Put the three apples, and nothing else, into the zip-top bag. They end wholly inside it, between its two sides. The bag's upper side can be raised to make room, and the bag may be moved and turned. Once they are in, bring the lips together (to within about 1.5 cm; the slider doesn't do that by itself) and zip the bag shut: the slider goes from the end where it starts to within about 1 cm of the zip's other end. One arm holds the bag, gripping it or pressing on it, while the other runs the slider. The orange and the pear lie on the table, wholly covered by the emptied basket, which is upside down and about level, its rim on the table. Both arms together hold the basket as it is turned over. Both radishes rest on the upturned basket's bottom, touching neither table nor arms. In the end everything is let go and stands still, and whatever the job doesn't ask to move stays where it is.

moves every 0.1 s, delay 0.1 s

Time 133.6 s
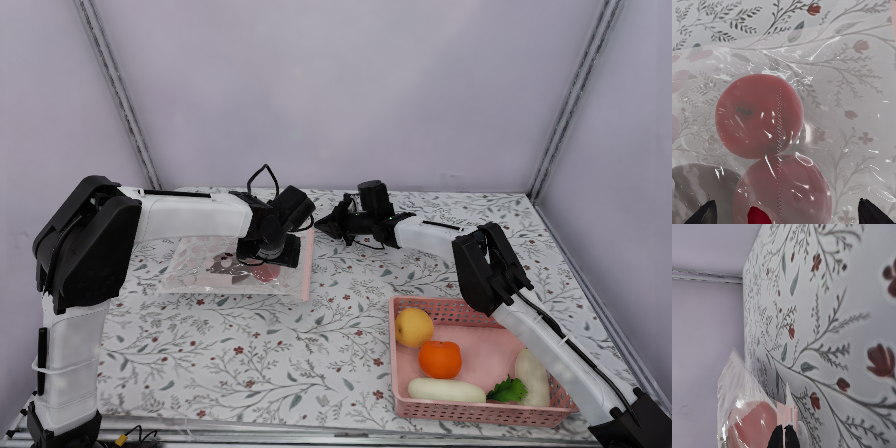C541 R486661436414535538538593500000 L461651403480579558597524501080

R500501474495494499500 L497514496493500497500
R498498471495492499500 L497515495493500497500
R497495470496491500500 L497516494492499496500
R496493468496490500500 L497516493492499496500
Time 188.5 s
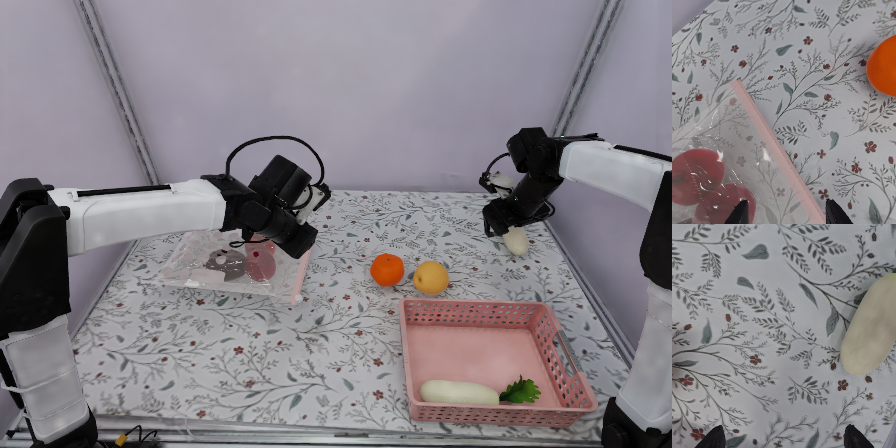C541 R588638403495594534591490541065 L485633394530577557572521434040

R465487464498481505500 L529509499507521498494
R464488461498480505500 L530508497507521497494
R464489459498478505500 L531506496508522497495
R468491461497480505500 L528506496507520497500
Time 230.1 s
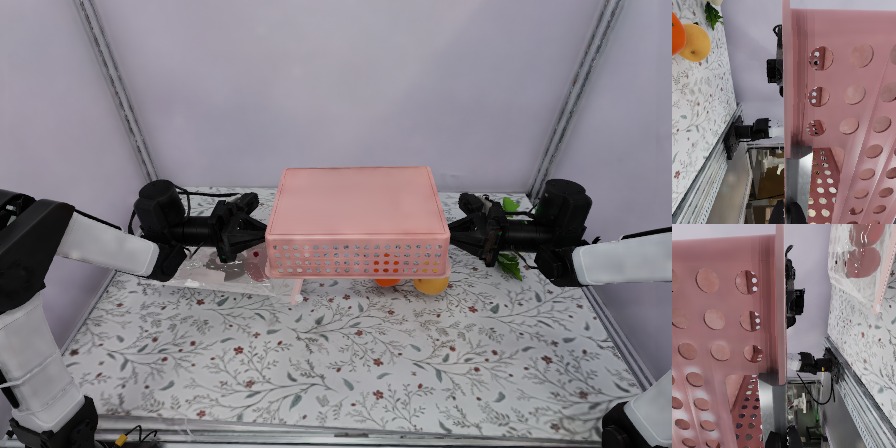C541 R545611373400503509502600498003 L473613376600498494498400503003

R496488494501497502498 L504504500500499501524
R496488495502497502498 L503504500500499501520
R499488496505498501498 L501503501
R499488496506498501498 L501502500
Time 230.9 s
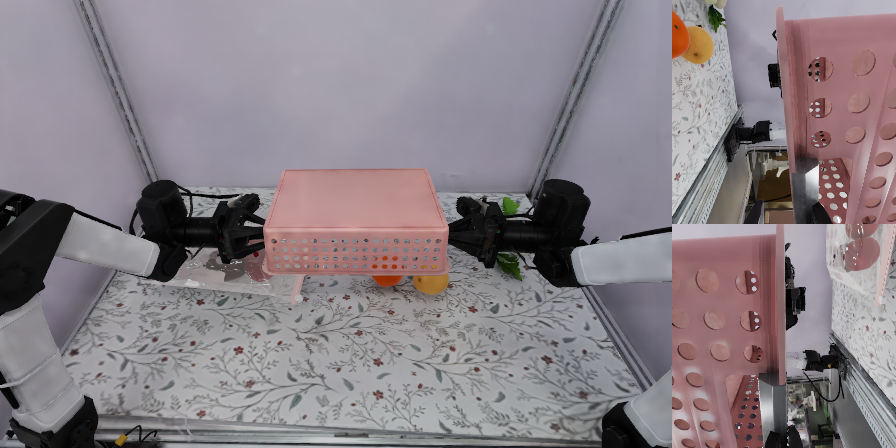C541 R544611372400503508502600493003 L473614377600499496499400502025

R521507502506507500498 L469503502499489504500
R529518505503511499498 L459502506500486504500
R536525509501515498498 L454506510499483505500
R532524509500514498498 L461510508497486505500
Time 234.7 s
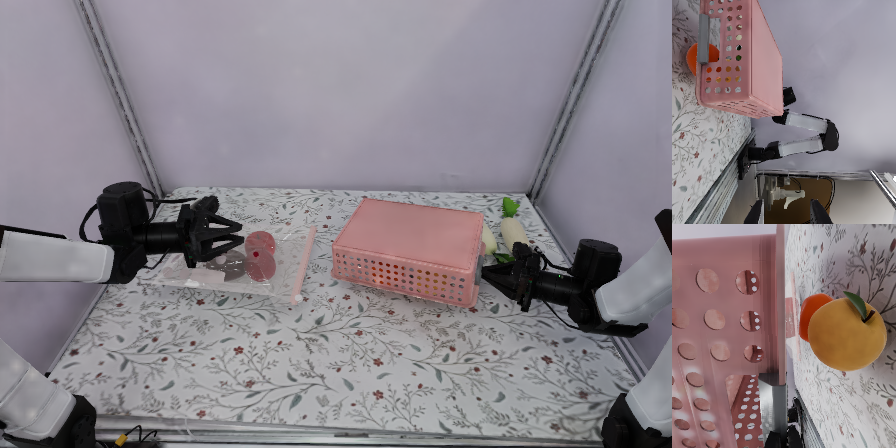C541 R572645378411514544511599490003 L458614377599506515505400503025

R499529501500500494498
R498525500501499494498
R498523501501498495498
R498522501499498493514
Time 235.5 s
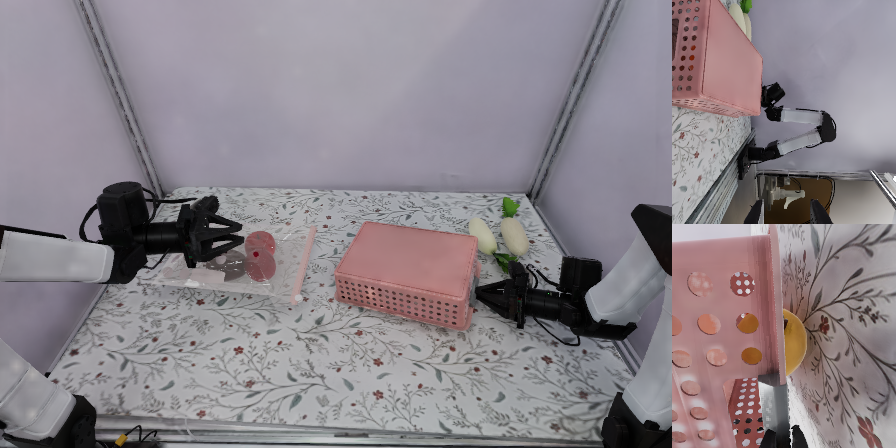C541 R573661379415531543527595484007 L458614377599506515505400503025

R496511500495498490500
R497508500496498491500
R497507501496498492500
R497506501496499491500
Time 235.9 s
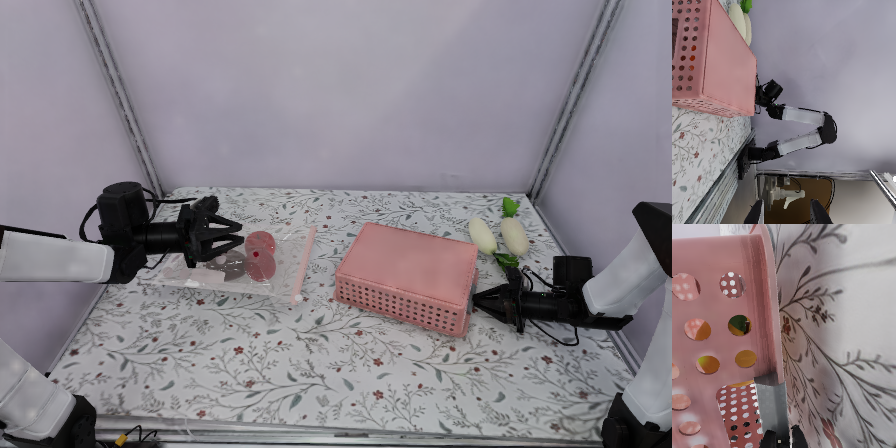C541 R574665378418541541535591479007 L458614377599506515505400503025

R496505502496499491500
R496503502497499492500
R496500503499498494500
R497497503500498497500
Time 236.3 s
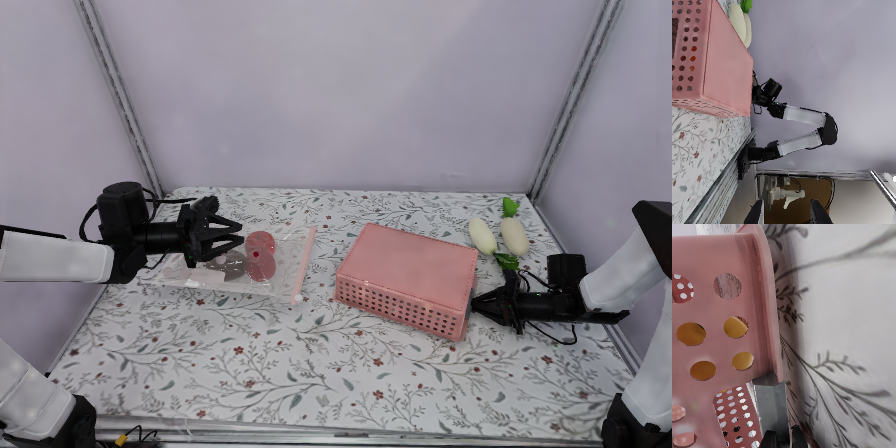C541 R573668378421547539541588476007 L458614377599506515505400503025

R497494503
R496493503
R496492504
R496492504
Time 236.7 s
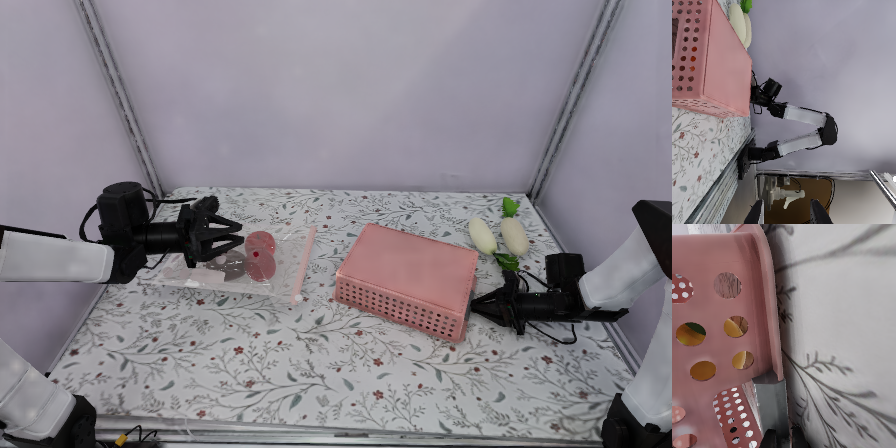C541 R573668378422549539542587475007 L458614377599506515505400503025

R497494503
R498497501
hold
hold
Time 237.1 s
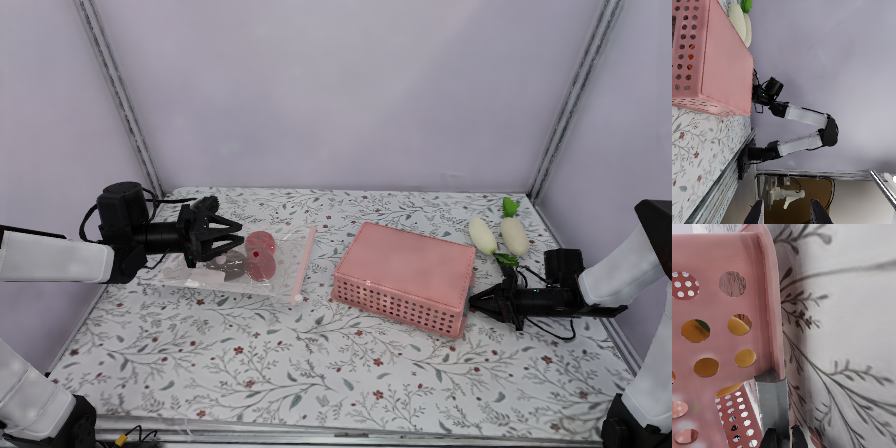C541 R573666378421548538542588477007 L458614377599506515505400503025

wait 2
R506501497
R512501494
R517501491500500500506
R520500489500500501506
R522490487499500500500
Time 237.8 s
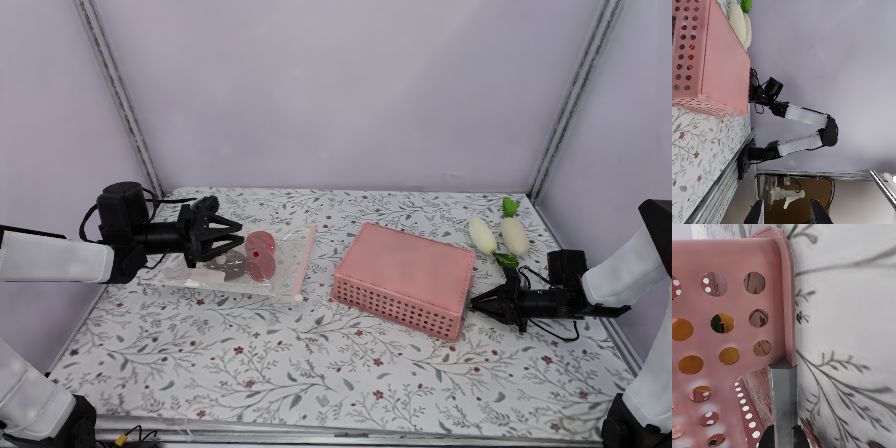C541 R577666377422549539543587478013 L458614377599506515505400503025

R522482484498499499500
R522470488498499496508
R522464491498498494508
R521465502497498489526
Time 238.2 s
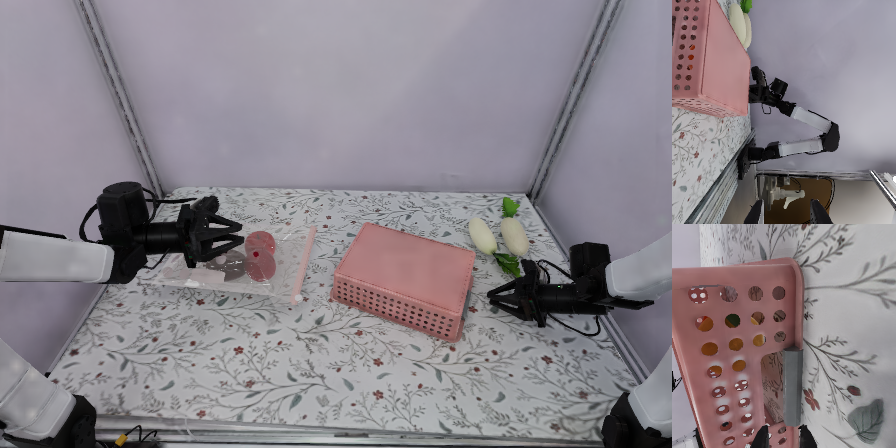C541 R583656378424550542547587483020 L458614377599506515505400503025

R521468511496498484522
R522475520495499479530
R524481523496500476517
R527492524496501475516
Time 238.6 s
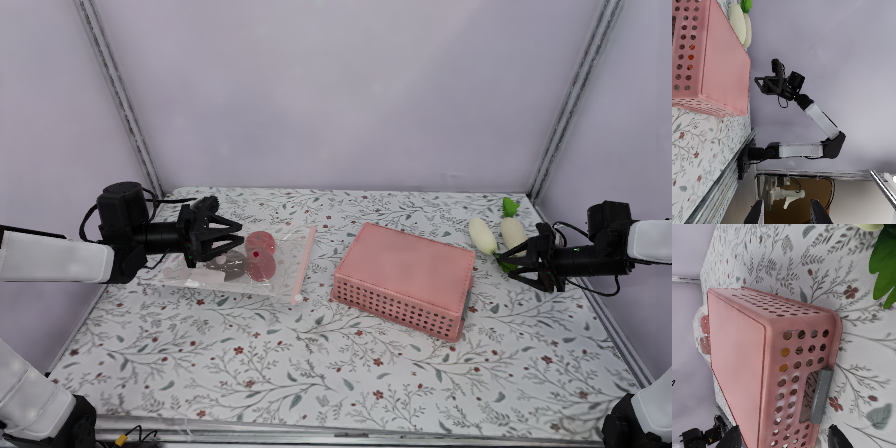C541 R590640389434560545563577490058 L458614377599506515505400503025

R526503524495500474506
R521515515493500480500
R522523517493501479500
R525526520495501477500
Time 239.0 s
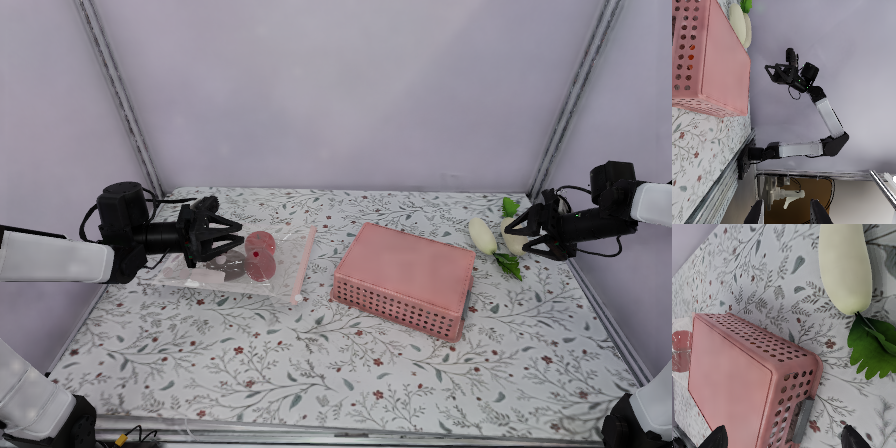C541 R596637397447571546578563492063 L458614377599506515505400503025

R521522517496501481500
R524519524498500479500
R527519525498500477500
R530518533499500473500
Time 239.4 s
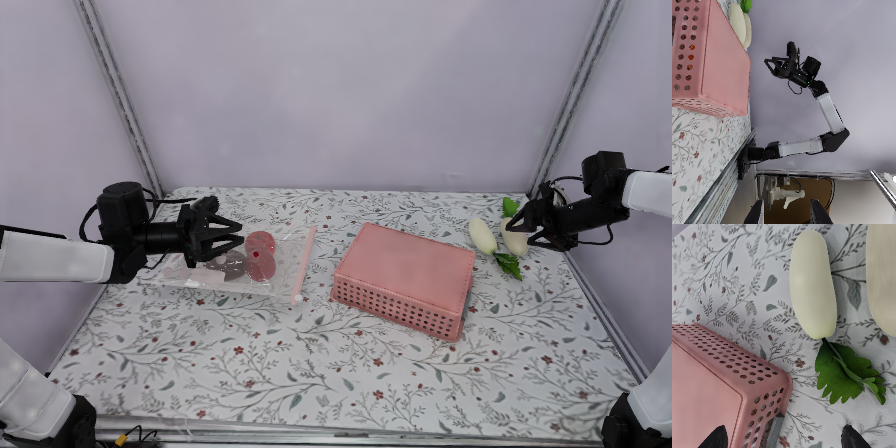C541 R600638404459578547587550494063 L458614377599506515505400503025

R532519534500500471500
R526520521498501477500
R526521518497501478500
R525520516497502480500
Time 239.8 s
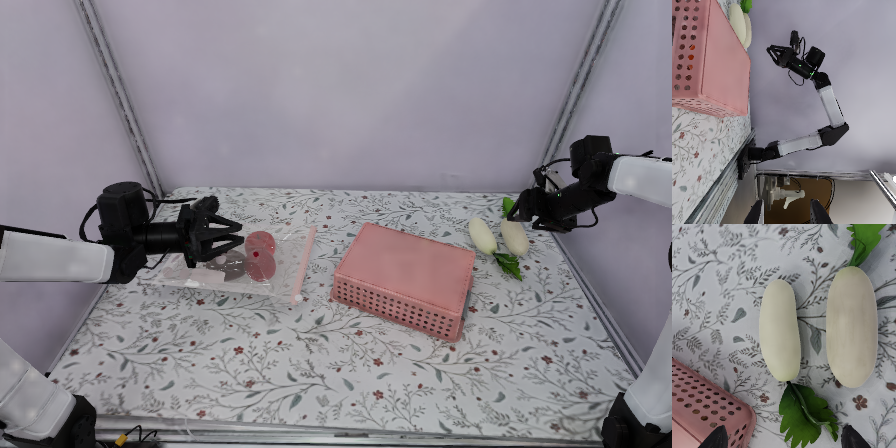C541 R606638413475583550595530497063 L458614377599506515505400503025

R524518519498502480500
R520518513497502484500
R518518511497502486500
R518517510498502487500
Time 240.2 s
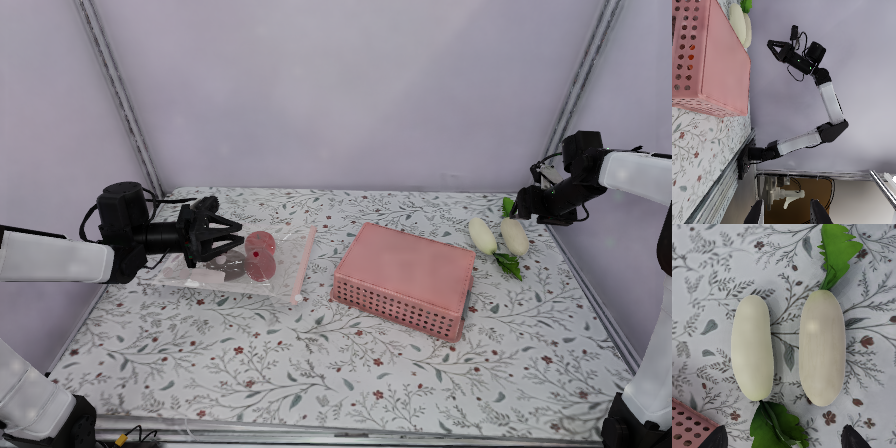C541 R610639418487585551599516498063 L458614377599506515505400503025

R517516510498502488500
R515516510498502489500
R515515512498502489500
R514514512499502490500
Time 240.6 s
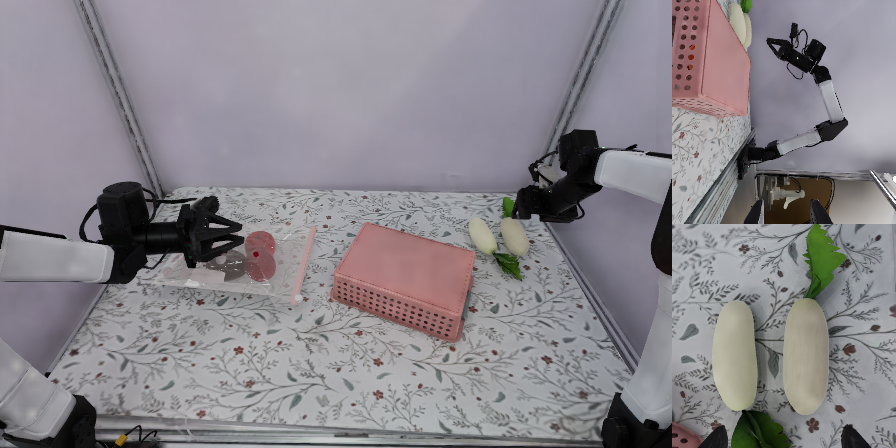C541 R612640421494586551600508498063 L458614377599506515505400503025

R514514511499502490500
R513515508499502491500
R512513508499502493500
R510512507499502495500
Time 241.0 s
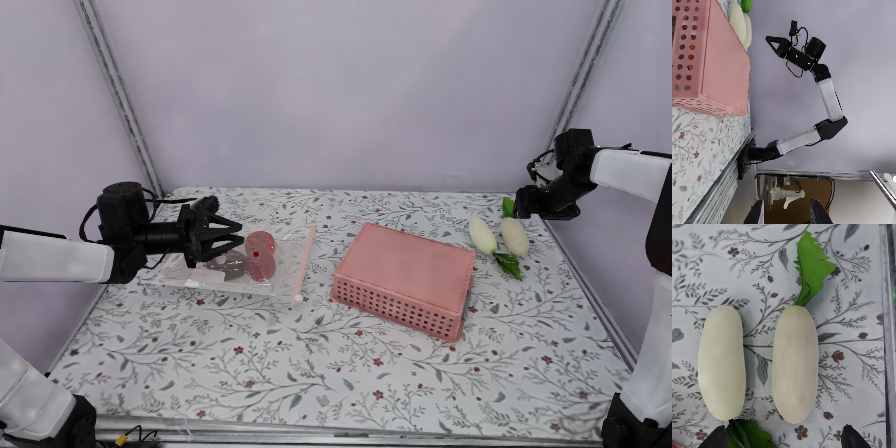C541 R613641422498586551600503499063 L458614377599506515505400503026

R509512506499502496500
R508512505499502496500
R508513504499503496500
R507512504499502497500
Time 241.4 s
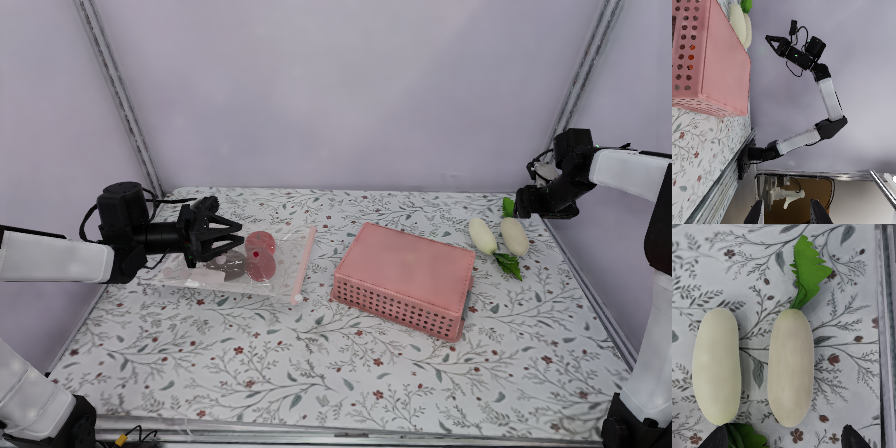C541 R615642423501586551600500498063 L458614377599506515505400503026

R505508503
R502503501
hold
hold
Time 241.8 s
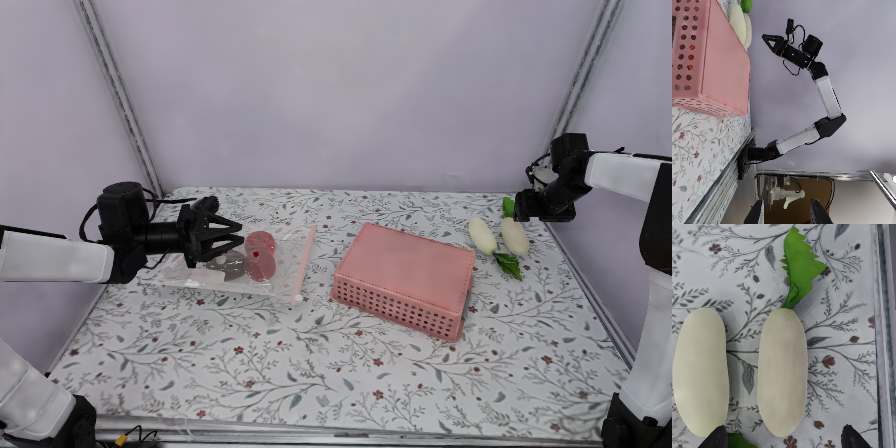C541 R616644424503586551600498497063 L458614377599506515505400503026

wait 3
R498509506497502501500
R497519514495504502500
R498533516493504502500
R498545511490503502500
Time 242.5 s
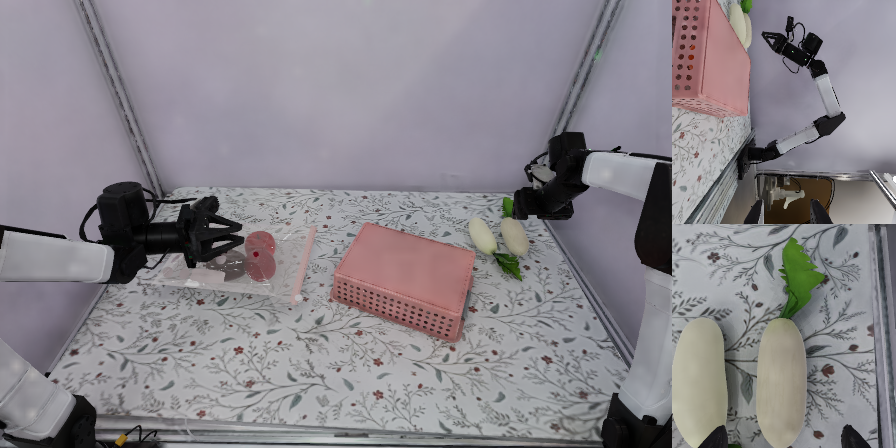C541 R615647429503586550600498497063 L458614377599506515505400503026

R498549503489503502500
R500543503490502502500
R500531503493502502500
R499523503495502501500
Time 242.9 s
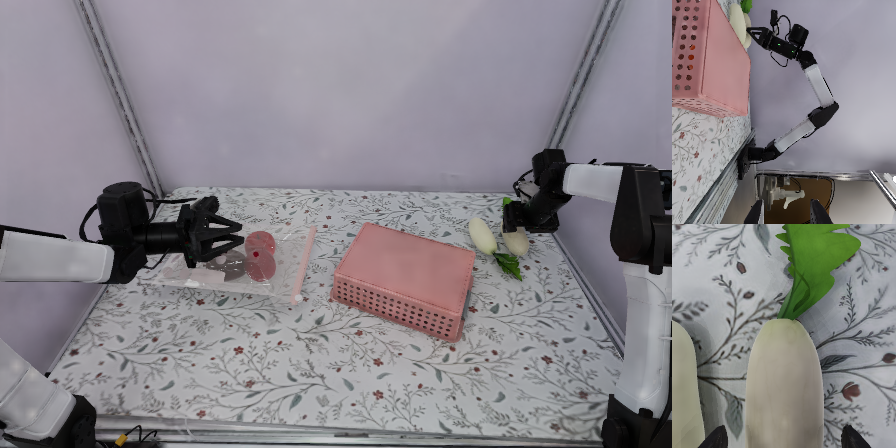C541 R615662430502591541600499496063 L458614377599506515505400503026

R499513500496502501500
R499506500497502501500
R499502500498502501495
R498502498498502501495
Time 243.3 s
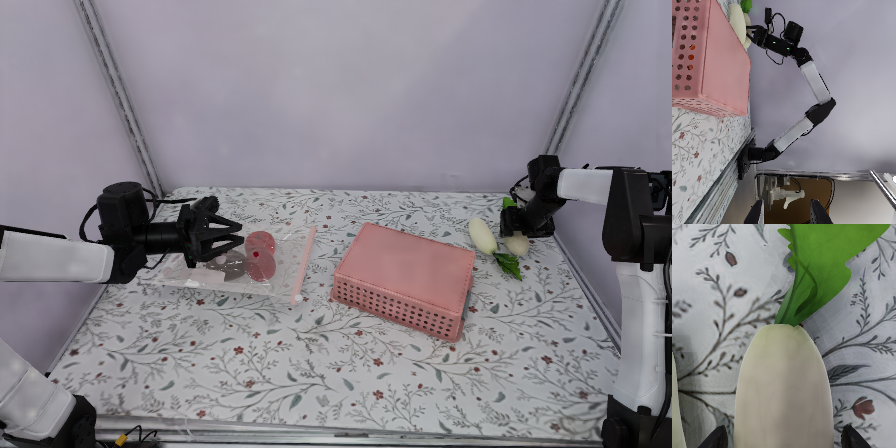C541 R616664431502591541600499496062 L458614377599506515505400503026

R498503496497502501490
R498504496497502501490
R499504496497501501490
R499503497498501501490
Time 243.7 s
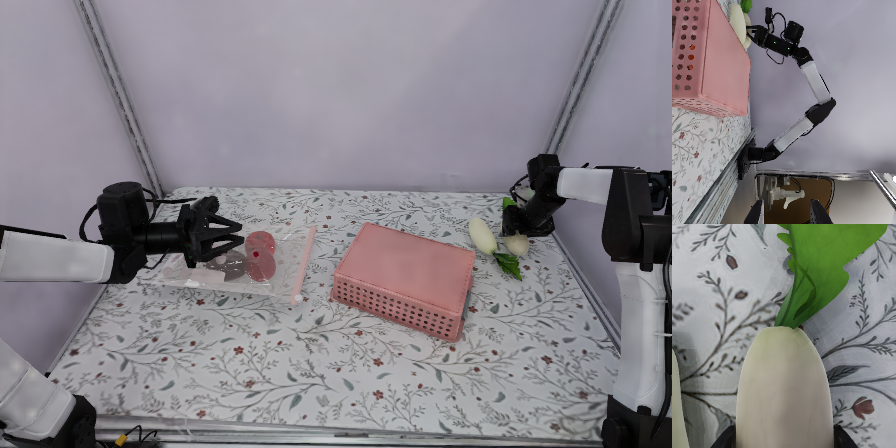C541 R615664431503592540600499495049 L458614377599506515505400503026

R499503497498500501490
R499503497498500501490
R499503498499500500495
R499503498499500500495
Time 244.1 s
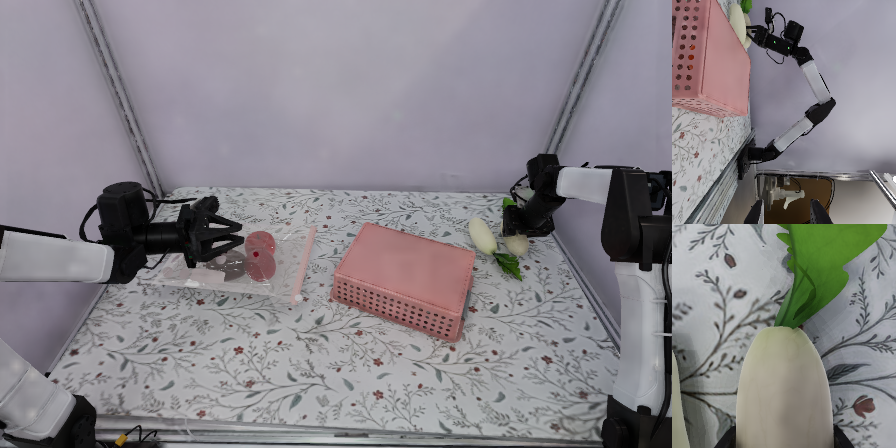C541 R615664431502592539600500494048 L458614377599506515505400503026

R499483498503500500495
R500463499508500499505
R500444499512500499500
R500426500516500498500
R499412503520500498500
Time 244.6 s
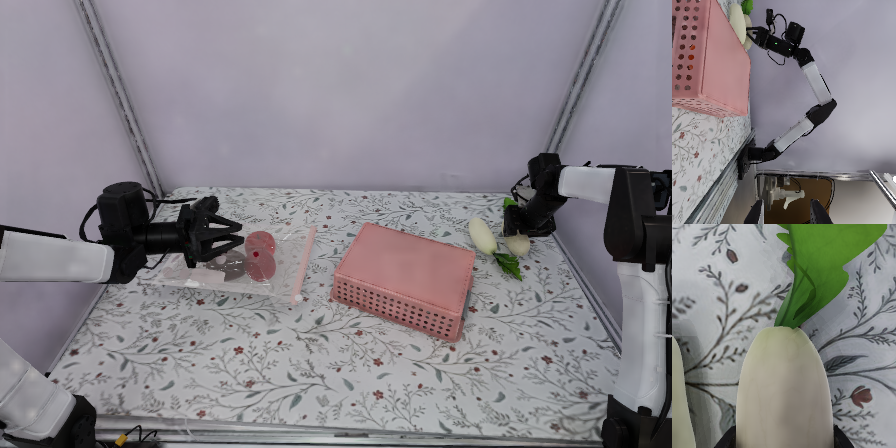C541 R615655430503590544600500494048 L458614377599506515505400503026

R499428505517500498500
R498435502515500498500
R485456495509499499500
R473465489506499499500
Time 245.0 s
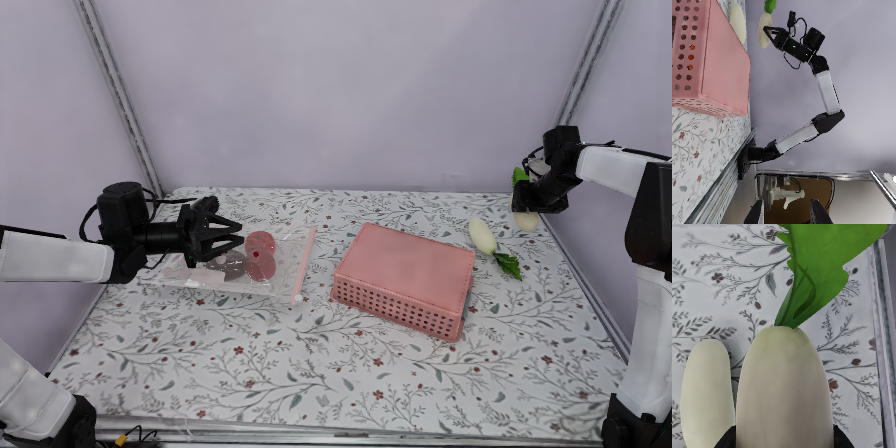C541 R614642431503585553600499494048 L458614377599506515505400503026

R467468486505499499500
R462471483503500500500
R463474482502501500500
R464479480501502500500
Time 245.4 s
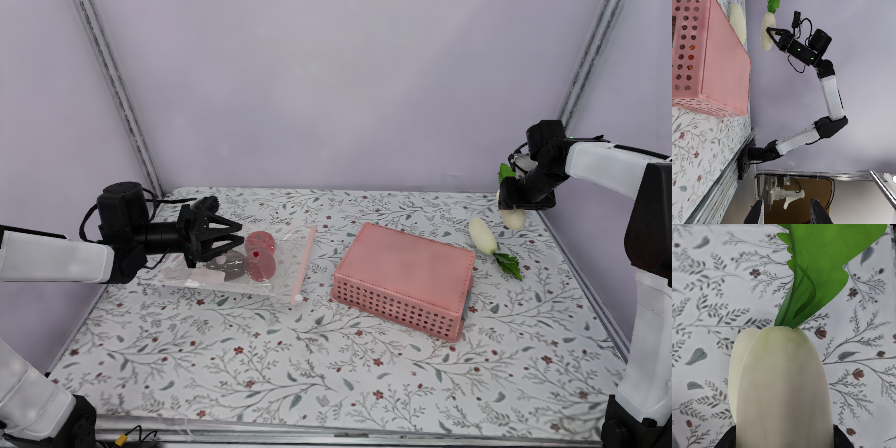C541 R600637426501585552600500498048 L458614377599506515505400503026

R476482483
R475482483501502500500
R474481483501503500500
R467480481501502500500
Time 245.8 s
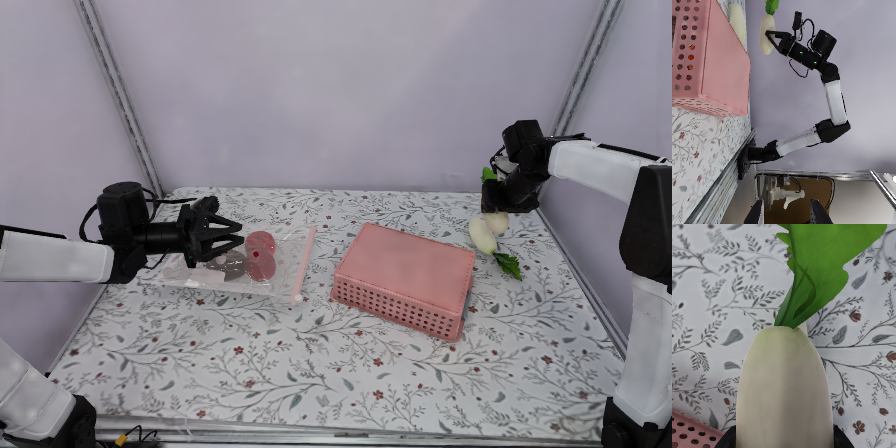C541 R591637422501587548600500498048 L458614377599506515505400503026

R473479485
R472477485503502500500
R474477485502503500500
R469477483502503500500
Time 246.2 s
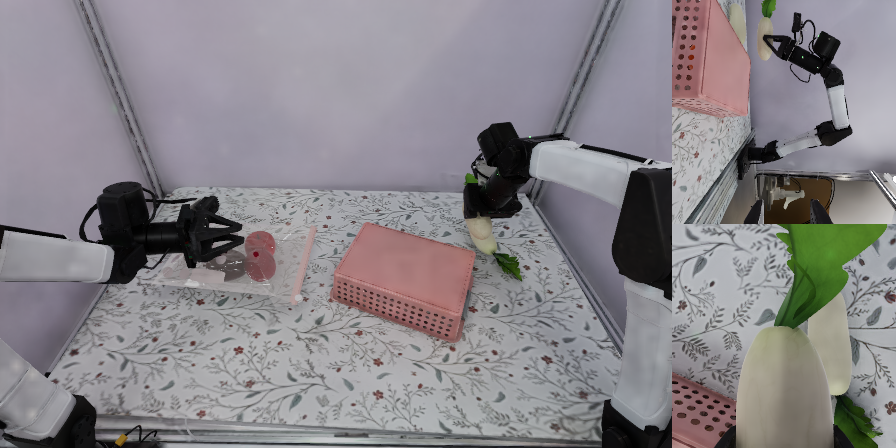C541 R579638416501590544600499499048 L458614377599506515505400503026

R476476488503502501500
R472474489504502501500
R472474489503502501500
R467474487503503501500
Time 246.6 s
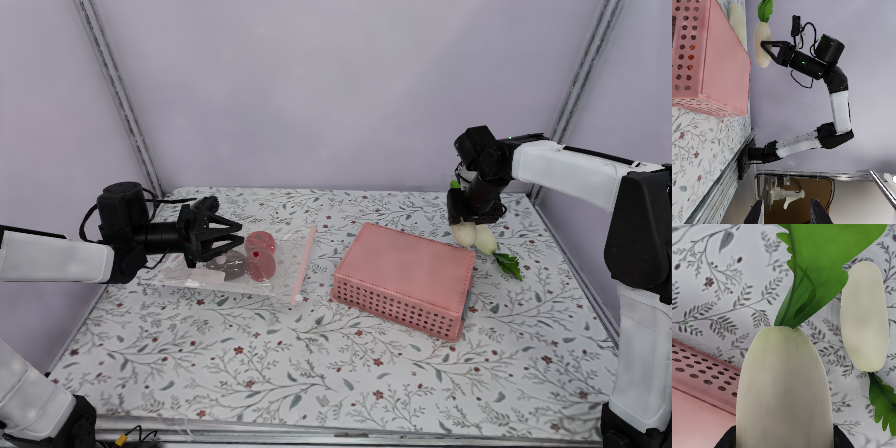C541 R568636411500591541600500500048 L458614377599506515505400503026

R474477490503502501500
R472484488
R473489488501503500500
R468490487500503500500
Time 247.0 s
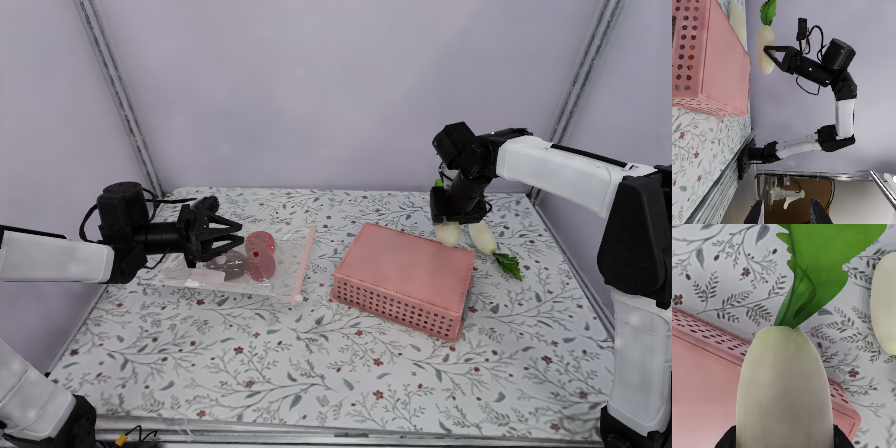C541 R557633406499591541600500501048 L458614377599506515505400503026

R463494487
R461501485500502500500
R468504486499503499500
R469506488500504499500
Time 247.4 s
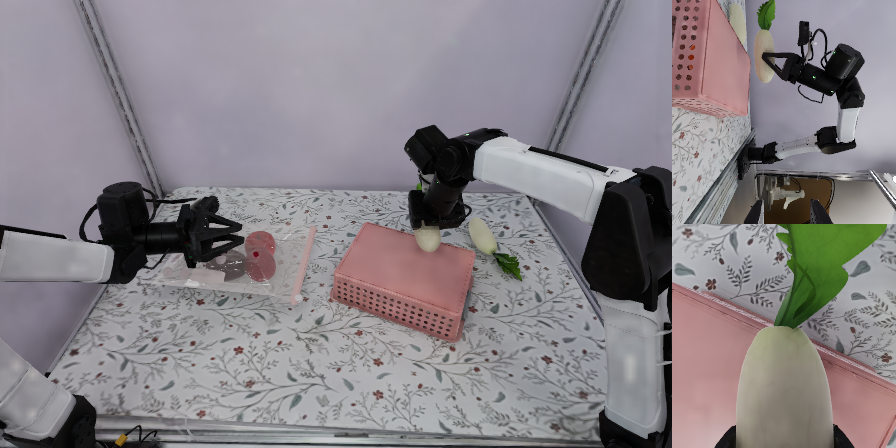C541 R544634400498593538600501502048 L458614377599506515505400503026

R468505490502504499500
R471505491502504499500
R474504492503503499500
R479503495503504499500
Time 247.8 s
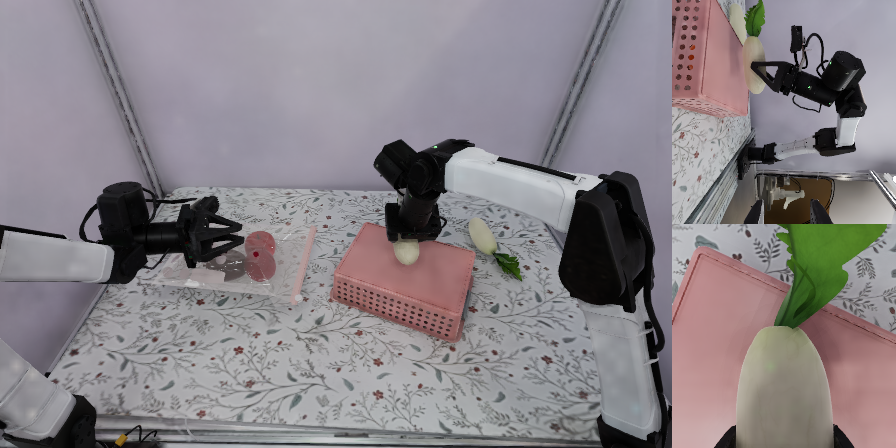C541 R534638396499593536600500502048 L458614377599506515505400503026

R484501497503504499500
R487499499503503499500
R490499500504503499500
R494497501504502499500
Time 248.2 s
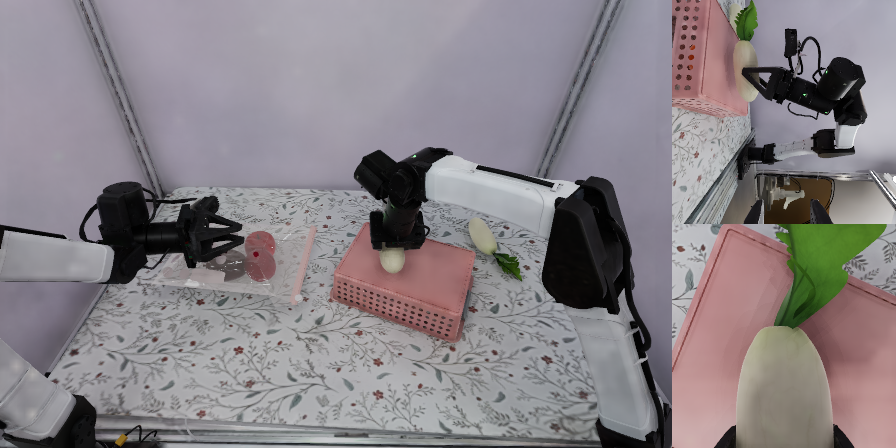C541 R528640393500593536600499501048 L458614377599506515505400503026

R498498503504502499500
R500500505503502500500
R501503506503502500500
R501505506503502500500
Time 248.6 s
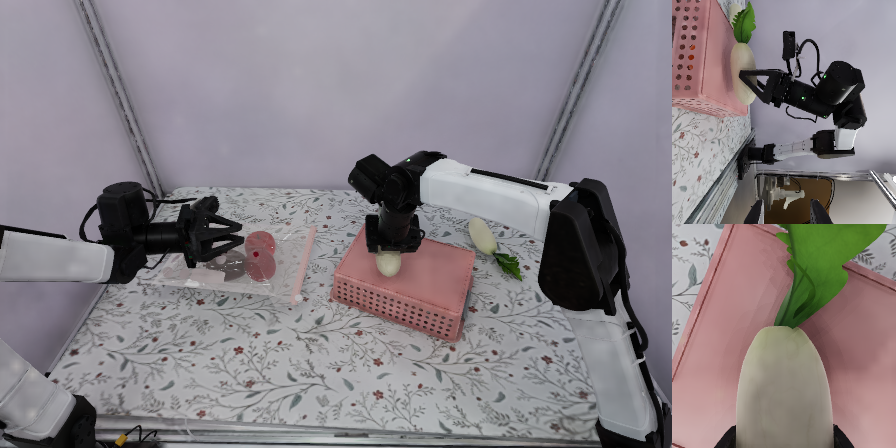C541 R527641392501593536600499500048 L458614377599506515505400503026

R501507506504501499500
R501507506504501499500
R502505506503501499500
R501502506503501500500
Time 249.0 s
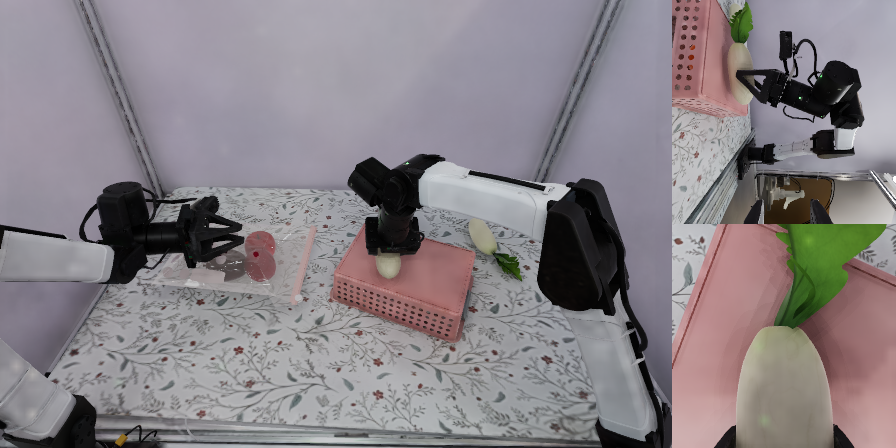C541 R527642392502593536600498500048 L458614377599506515505400503026

R501500506504501500500
R501500506504501500500
R501500506504501500500
R501499505503501500500
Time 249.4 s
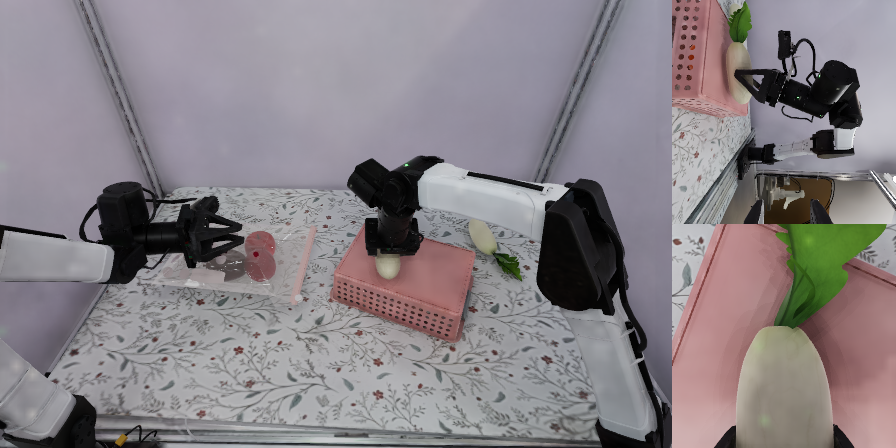C541 R527643393502593537600498499048 L458614377599506515505400503026

R501497504
R501498502
R501498501
R501498500
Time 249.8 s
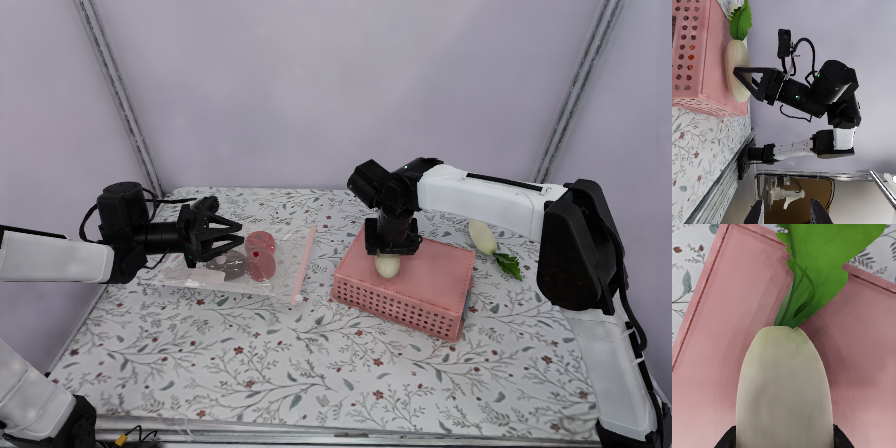C541 R527643394502592539600498499048 L458614377599506515505400503026

R501498500
R501497500
R501498500
R501498499
R501498499
R501498499
R501498500
R500498499
R500498499
R500498499
R500498500
R500498500
R500498499
R500498499
R500498499500499500518
R500498500500500500518
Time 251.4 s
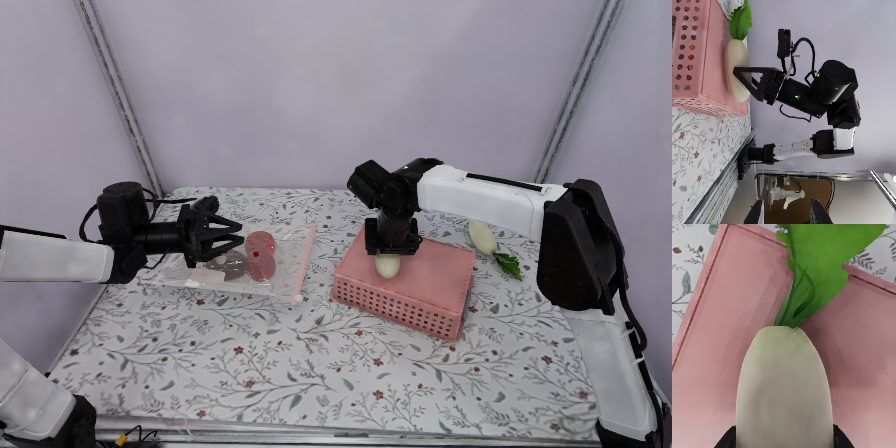C541 R527643394502592539600498499051 L458614377599506515505400503026

R500498499500500500514
R500498500
R500498500
R500498500
R500479496503500503500
R499460493507500506500
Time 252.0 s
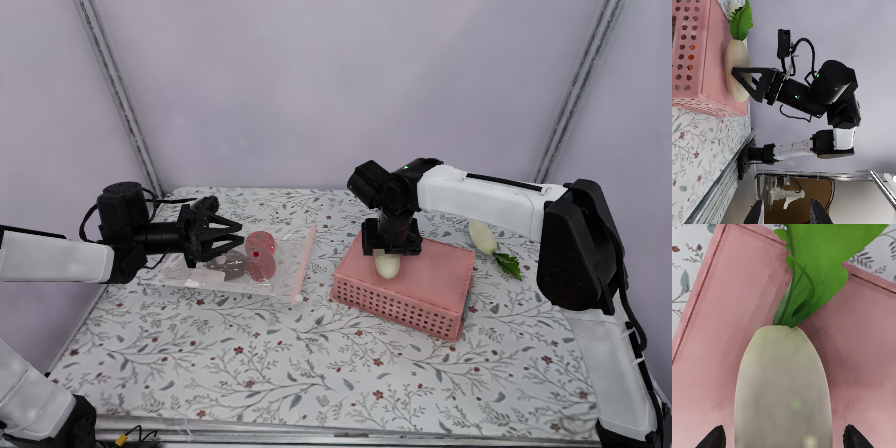C541 R528642393502592539600499499065 L458614377599506515505400503026

R500445491509500509500
R501439489511500510500
R514464498508499506500
R527493508503499501500
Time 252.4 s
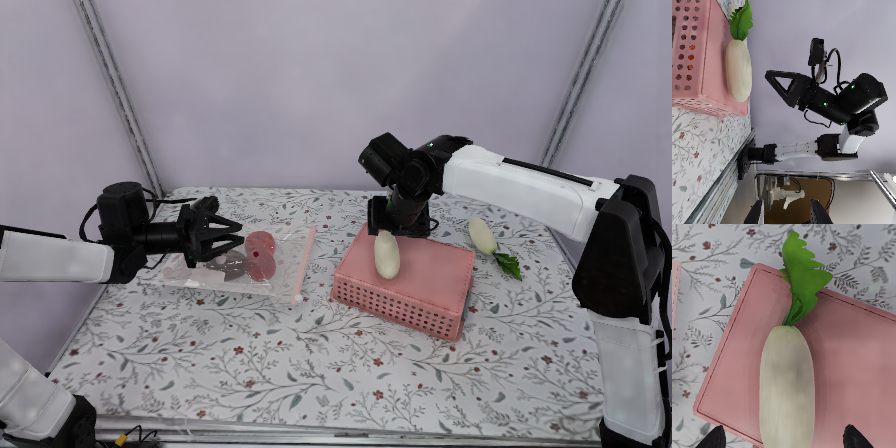C541 R530622390492587549600510500065 L458614377599506515505400503026

R529513516
R531521525
R531520527501497499500
R530517526502496500500
